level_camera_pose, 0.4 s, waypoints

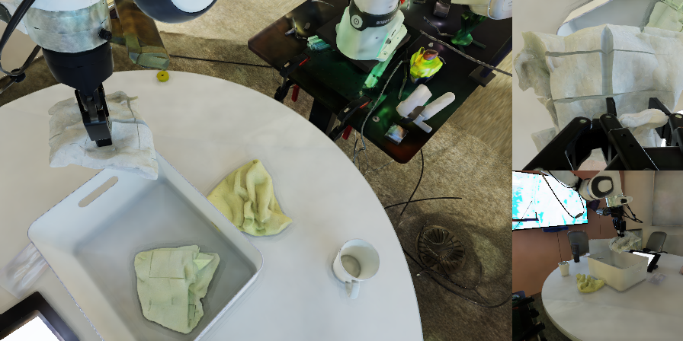R -244 433 291, -16 97 -16, 37 -9 -93, 38. Camera 773, 0 89 45, 100 0 0
R439608323484597484537491407038

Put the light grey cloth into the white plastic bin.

R432613304479596479537488408000
